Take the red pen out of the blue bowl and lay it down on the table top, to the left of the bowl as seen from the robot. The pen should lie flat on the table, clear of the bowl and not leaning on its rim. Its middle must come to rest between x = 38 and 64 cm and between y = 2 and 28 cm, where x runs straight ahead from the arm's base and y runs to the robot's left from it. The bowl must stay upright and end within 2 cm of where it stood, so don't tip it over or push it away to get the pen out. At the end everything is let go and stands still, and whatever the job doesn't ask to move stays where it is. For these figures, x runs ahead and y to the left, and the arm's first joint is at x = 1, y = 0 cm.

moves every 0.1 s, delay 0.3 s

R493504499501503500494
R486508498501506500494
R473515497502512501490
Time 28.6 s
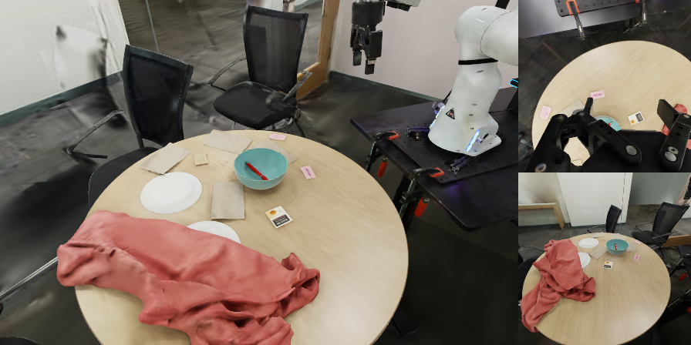C540 R571584458510599486507486401087e679483478

R462520495503516501495
R467516495502513500500
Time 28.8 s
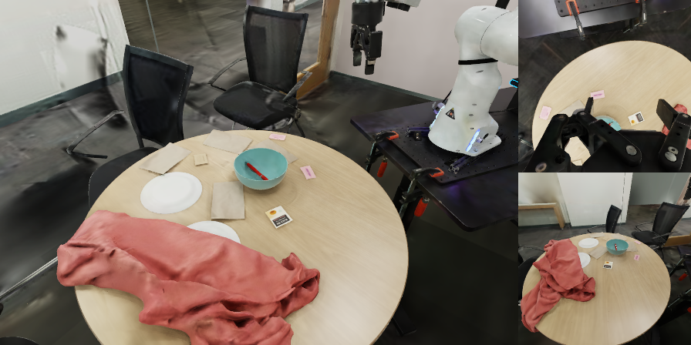C540 R570585458510599487506486401081e678482477

R463518494502513499494
R459519494502513500494
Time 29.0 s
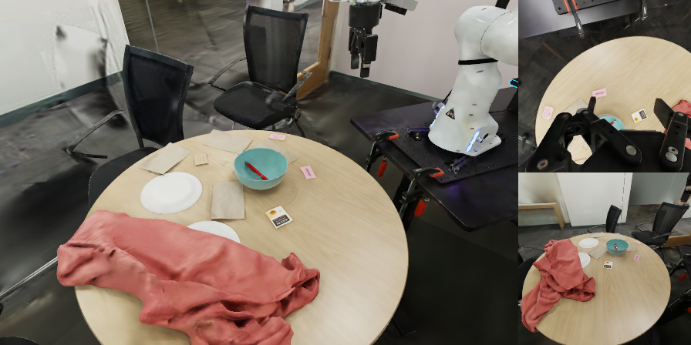C540 R567587458508599487499487401076e675482476

R455521494502514500500
R453524493502514500495
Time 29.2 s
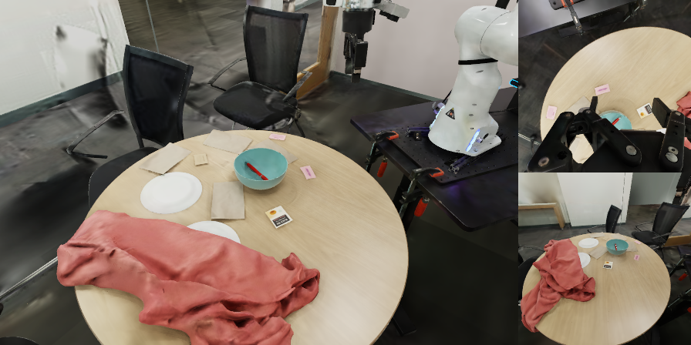C540 R563590458508599488494489401075e670480475

R451526493502515500495
R450527493502515500500
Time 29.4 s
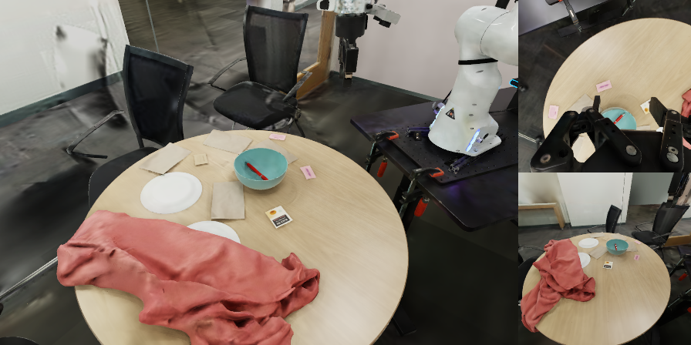C540 R557593457507599489488490401070e664480473

R460520494501511500500
R460521494501511500494
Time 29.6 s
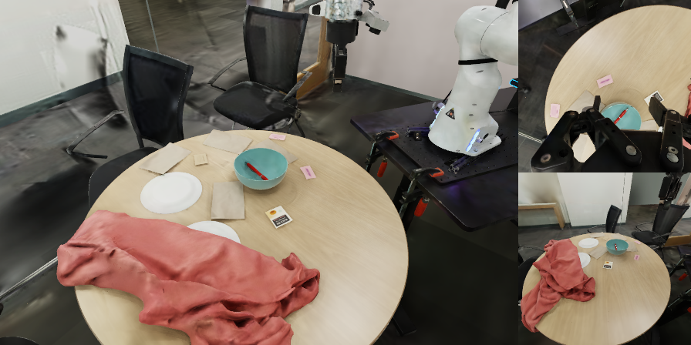C540 R551596457506599490481491402065e657480472

R459521494501512500494
R455524493501513500495
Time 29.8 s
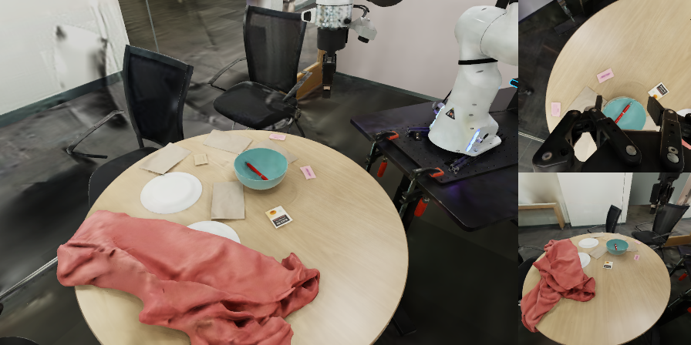C540 R546600456505599491476492403065e650480470

R463520494501511500500
R461523493501511500495
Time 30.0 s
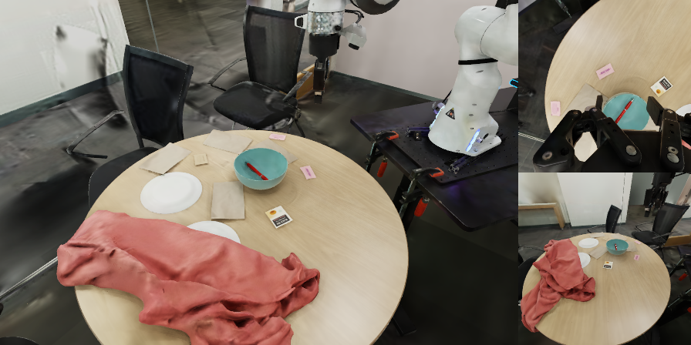C540 R541603456505600491471493405059e644481468

R459524493501512501495
R455527492501513501500
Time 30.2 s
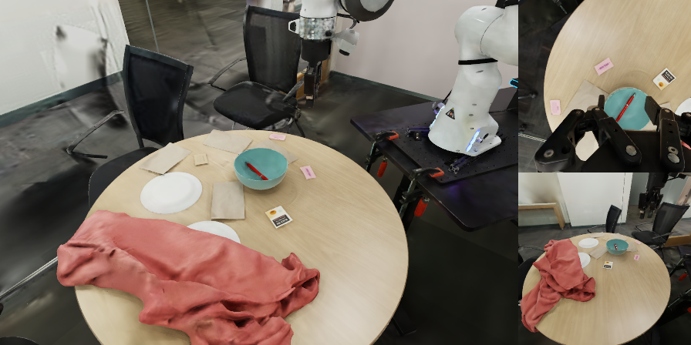C540 R536606455504600492466494406059e638482467

R464521493501511501500
R463524492501511500494
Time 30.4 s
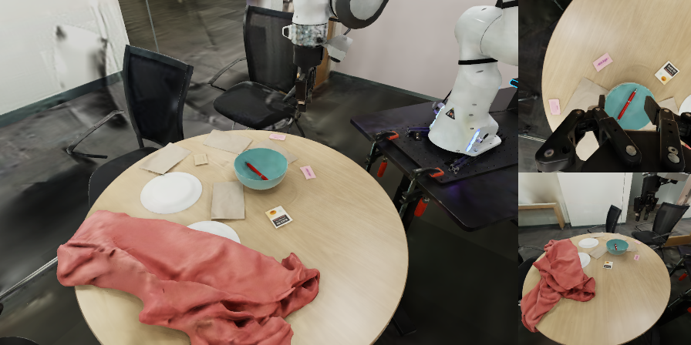C540 R532609455504600493461495408053e632484465

R462526492501512501494
R457529491501513501495
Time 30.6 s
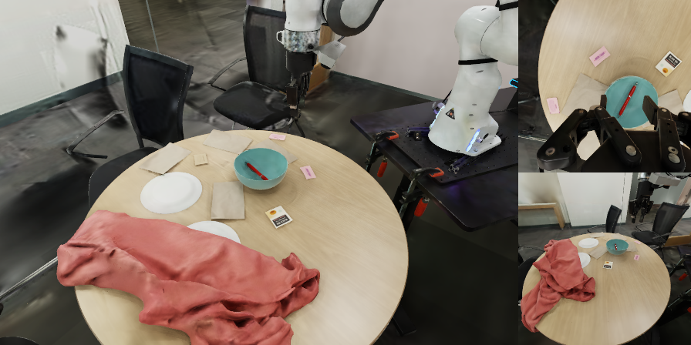C540 R526613455503600494456496410053e627486464

R465524492500510501500
R464527492501511501500
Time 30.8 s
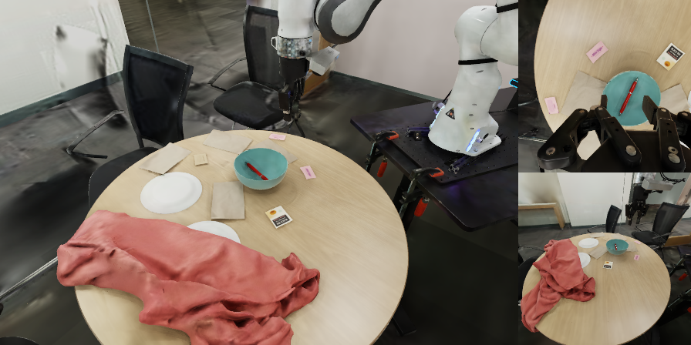C540 R522616454503600494452497412047e622488462

R463530493501513501500
R464529493501514501500
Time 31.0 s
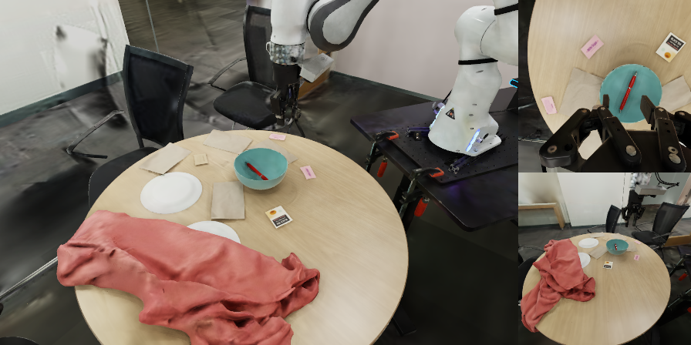C540 R518620453503600495448497415047e617491461

R465532493502516501500
R467533494502516501500
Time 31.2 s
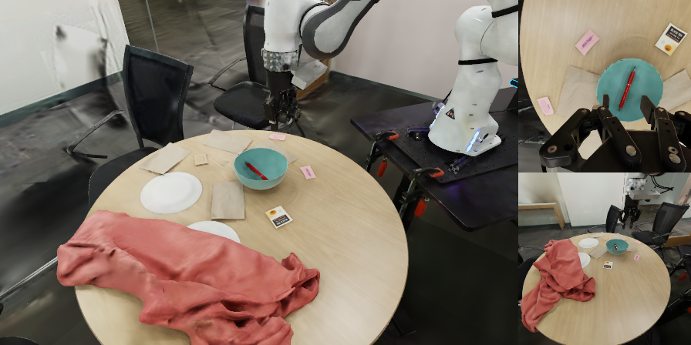C540 R514624453502600496443498418047e613494460

R472527496502514501500
R476525497502513501500
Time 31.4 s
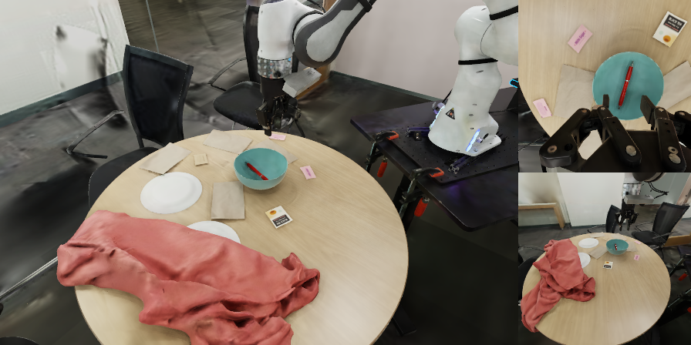C540 R510629452502600496438498422047e608498458

R479521498502512502500
R482518498501511502500
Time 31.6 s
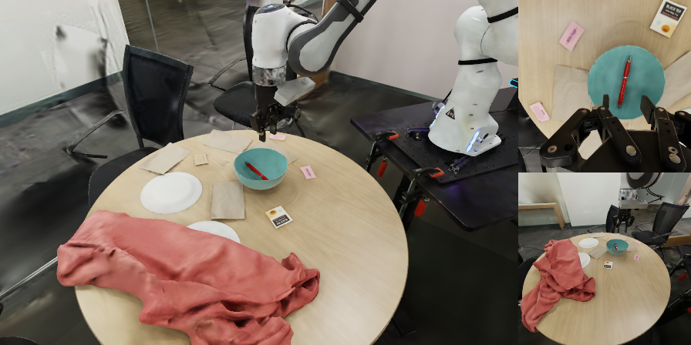C540 R506633451502600498432500426047e604501457

R486512498501508502500
R489511498501507501500
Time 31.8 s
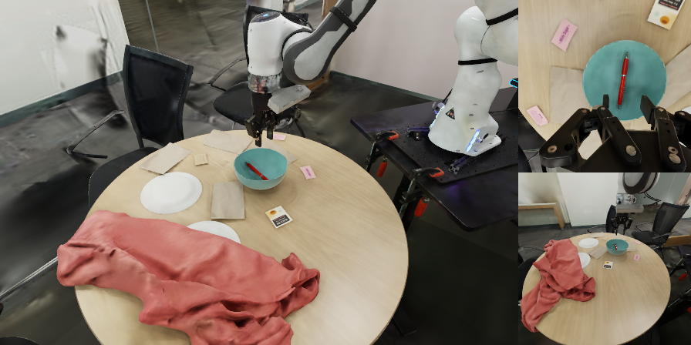C540 R504637451502600499429500430047e601504455

R491509498500506501500
R491509498500506501500
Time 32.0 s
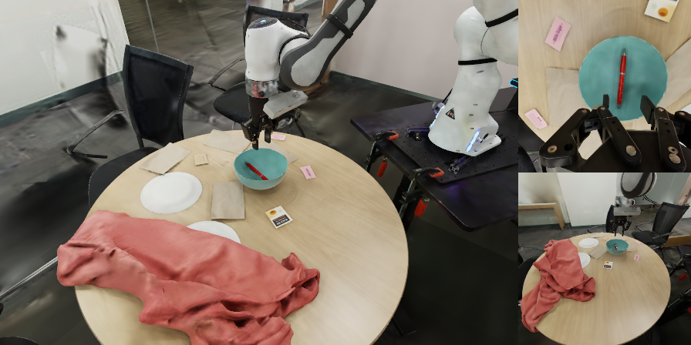C540 R503639451501600499426500433047e600506455

R492508499500505501500
R493508499500504501500
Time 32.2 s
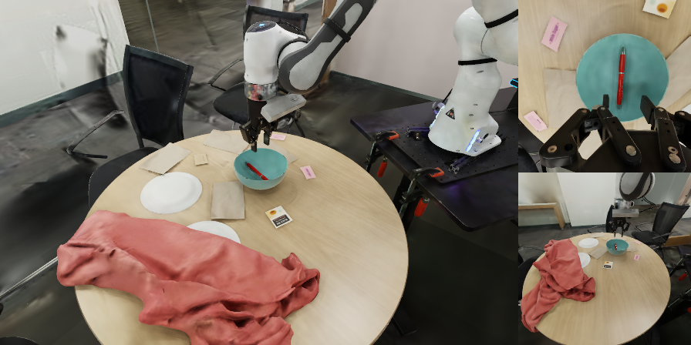C540 R502641451501600500424501435047e599507454

R493509499500503501500
R494508498500503501500
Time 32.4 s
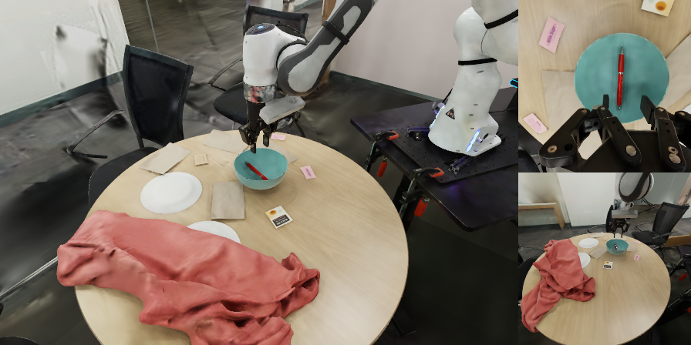C540 R502642451501600500423501436047e598508454

R494506498
R494504498
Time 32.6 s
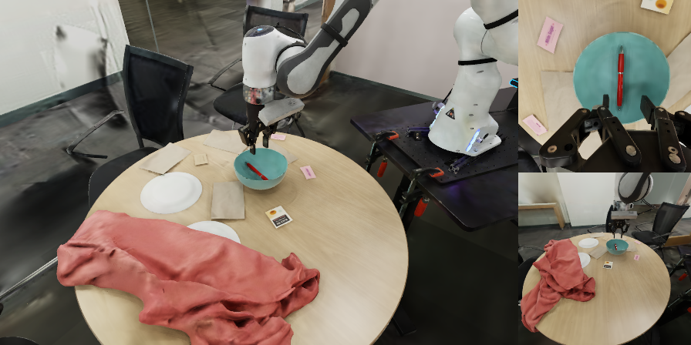C540 R501643451501600500423501437047e597509454

R495502498
R495500499
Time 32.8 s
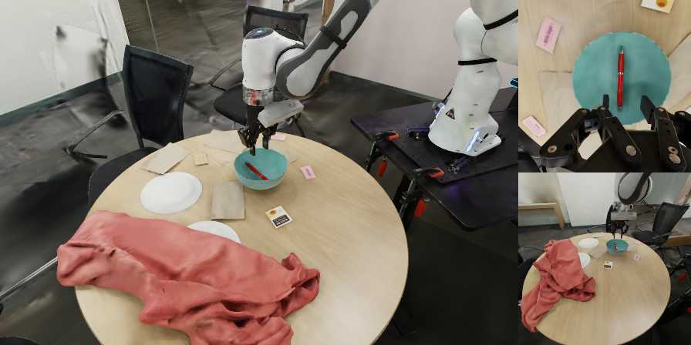C540 R501644451502600500422501437047e597509453

R495500499
R495500499
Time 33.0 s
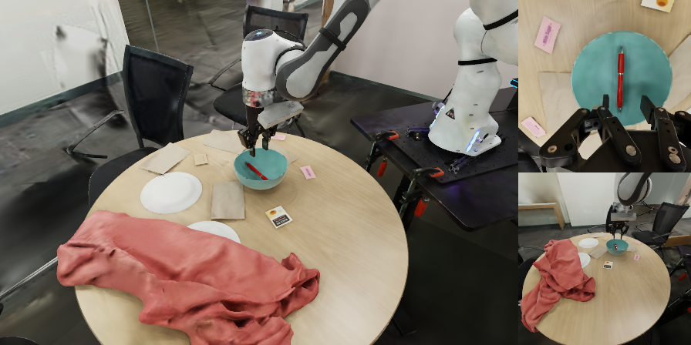C540 R501645451502600500422501437047e597510453

R496500499
R498501499
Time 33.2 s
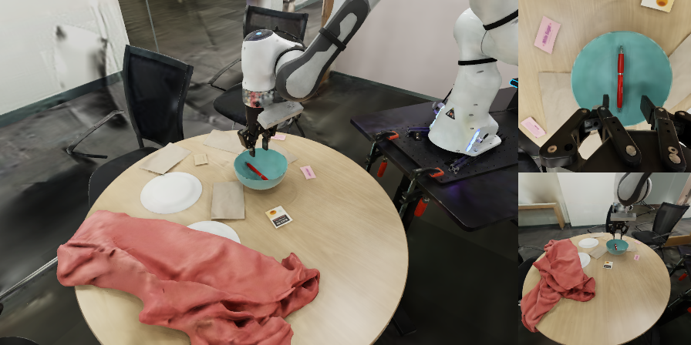C540 R501645451501600500422501437047e596510453

hold
hold
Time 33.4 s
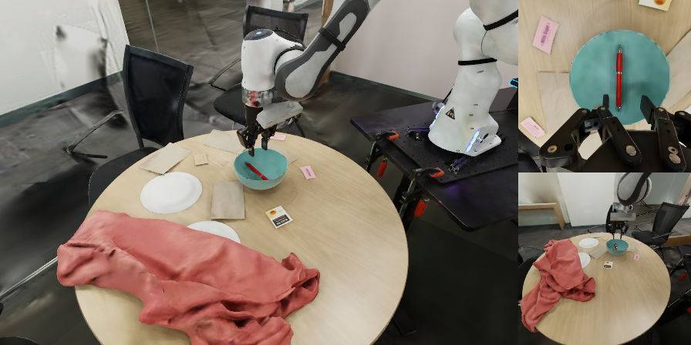C540 R500644451501600500422501438047e596510453

hold
hold
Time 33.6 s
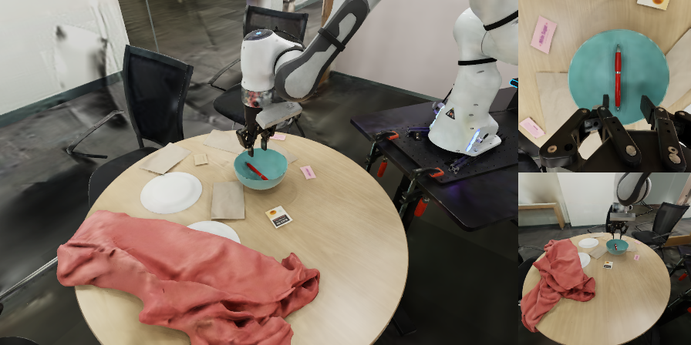C540 R500645451501600500421500438047e596510453

hold
hold
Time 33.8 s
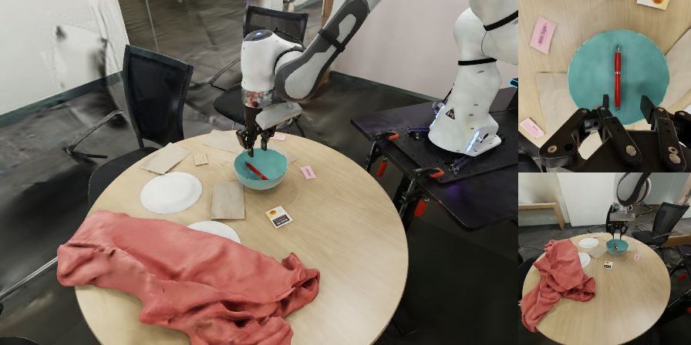C540 R500645451500600500421500438047e596511452

hold
R501506500
R501512499500498500500
R502523499
R502533498500496500500
R502539497500495500500
R501540497499495500500
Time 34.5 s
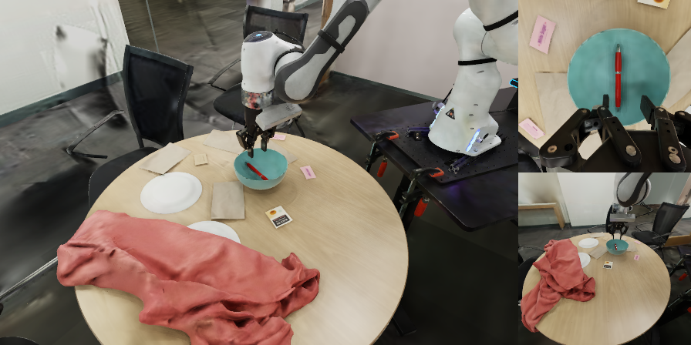C540 R500647451500600500421501438047e595512452

R499532497499495500500
R498526498498496500500
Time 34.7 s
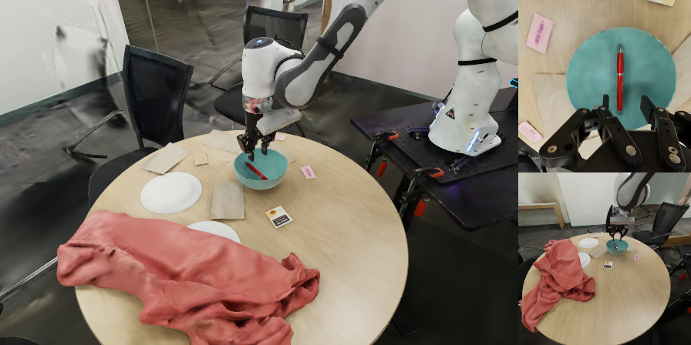C540 R501652451500600501422501438047e594514451

R497520498498496500500
R497516498498497500500
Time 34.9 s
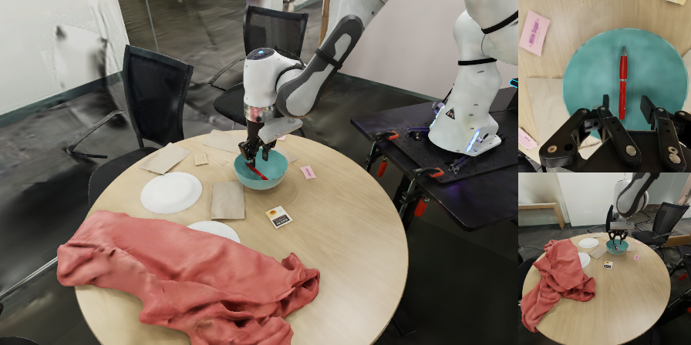C540 R501658451500600502423501437047e592517451

R497512498498497500500
R498511498498497500500
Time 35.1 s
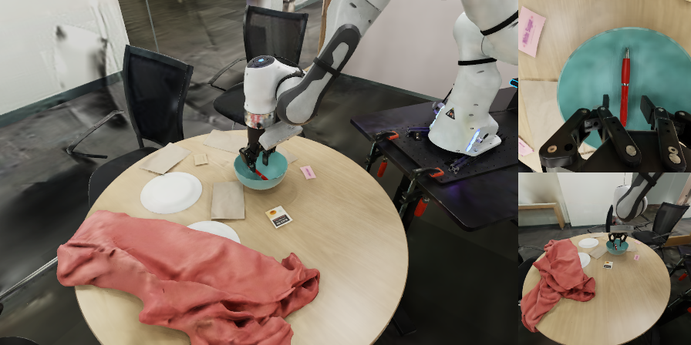C540 R501662451500600502423502436047e590519450

R498510498497497500500
R498511498497497500500
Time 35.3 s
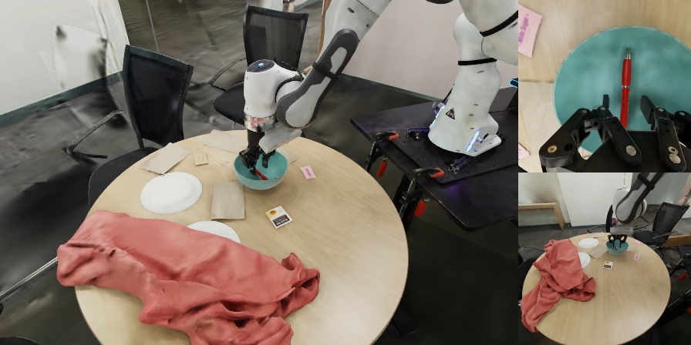C540 R501664451500600502423502436047e590521450

R499510498497498500500
R499509499498498500500
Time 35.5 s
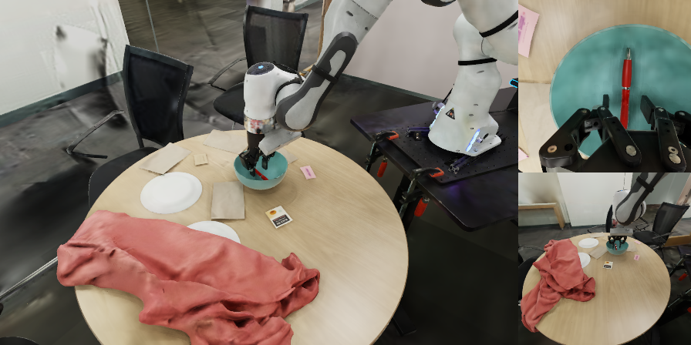C540 R501665451500600502423502436047e589522450

R499509498498498500500
R499506498498498500484
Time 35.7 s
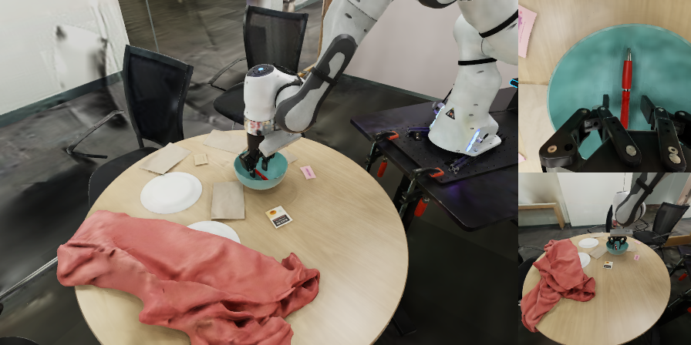C540 R501666451500600502423501436047e589523450

R499504498498498500484
R499502498498498500486
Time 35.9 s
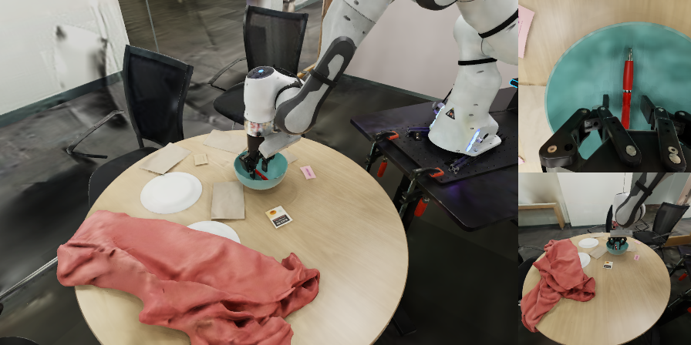C540 R501668451500600502423501436047e588524450

R499501498498498500495
R499501498498498500500
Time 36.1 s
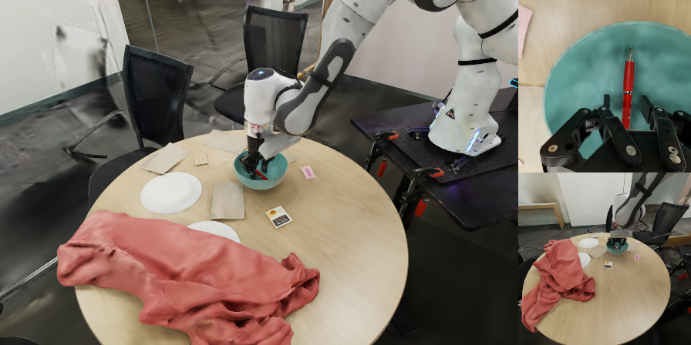C540 R501668451500600502423501436036e588524450

R500501498498498500500
hold
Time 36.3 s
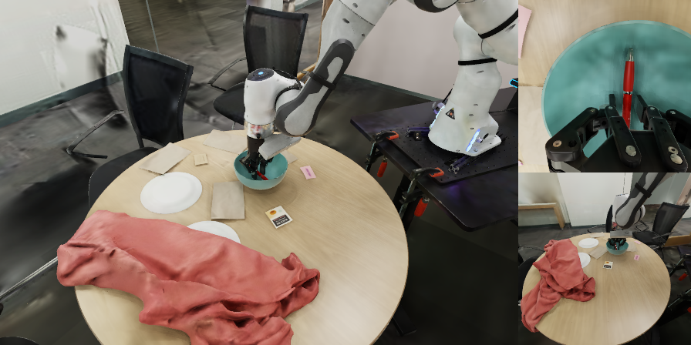C540 R501668451500600502423501436031e588524450

hold
hold
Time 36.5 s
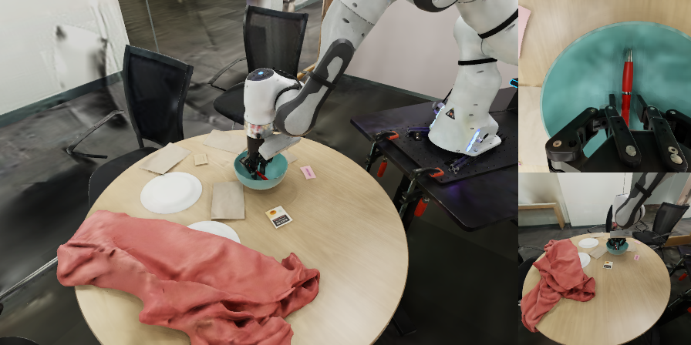C540 R501668450500600501424501435031e588524451

hold
hold
